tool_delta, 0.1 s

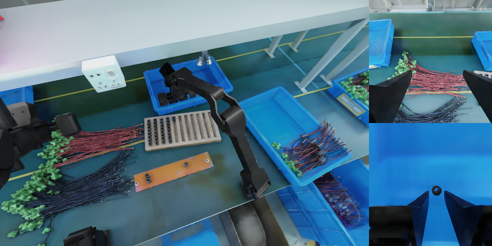R -42 669 517, -9 95 30, 94 -1 33, 25. L -407 433 243, -22 66 72, 96 -1 30, 86. Camera 715, 0 87 49, 100 0 0

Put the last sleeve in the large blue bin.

R500499486500501500501 L500500500500500500500
